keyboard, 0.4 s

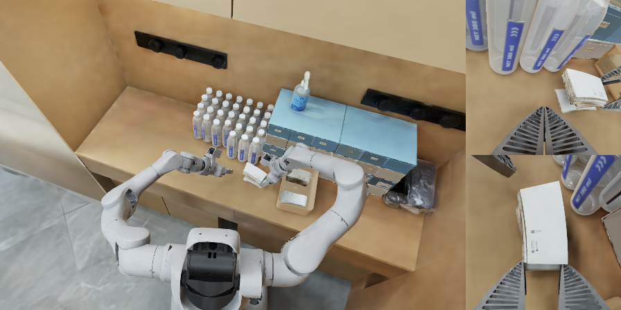R 202 1315 688, -23 96 16, 57 0 82, 56. L 28 1300 735, 60 75 29, 74 -38 -55, 0. Camera 1351, 2 84 54, 100 -3 0

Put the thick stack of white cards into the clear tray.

R> r6 s1 j1 x10
